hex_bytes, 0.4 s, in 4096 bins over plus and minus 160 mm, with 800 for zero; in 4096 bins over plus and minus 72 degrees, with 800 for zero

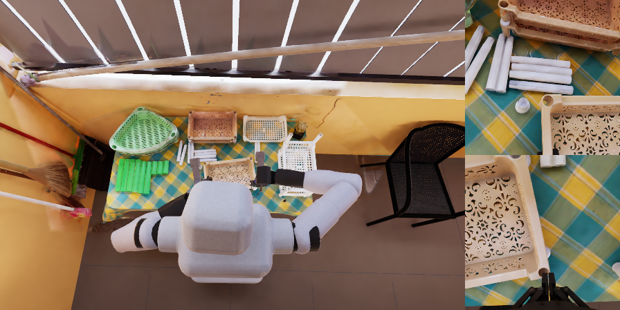R 147 1234 233, 0 100 0, 100 0 -7, 0. L -123 1252 276, 7 86 51, 98 -16 13, 13. Camera 1309, 1 95 31, 100 -1 0

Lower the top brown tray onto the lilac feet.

8117B7866800800800FFF7FA806811800800800FFF
